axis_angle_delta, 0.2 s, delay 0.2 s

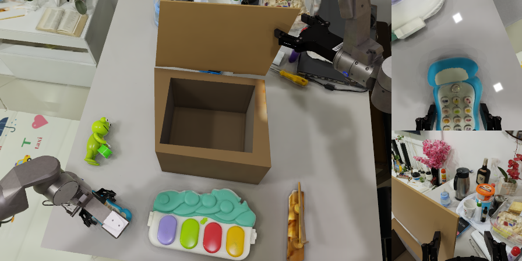R 679 -166 368, 70 63 -34, 67 -74 0, 70. L 273 253 22, -7 -12 -99, -88 47 1, 69. Camera 161 -24 927, 39 6 -92, 14 -99 0

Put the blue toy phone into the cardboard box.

right position: -2.7 -1.6 0.7; rotation: -0.59 0.22 0.78 0.2; gripper: 7.0
left position: 0.0 0.0 0.0; rotation: 0.00 -0.99 -0.10 0.5; gripper: 3.0
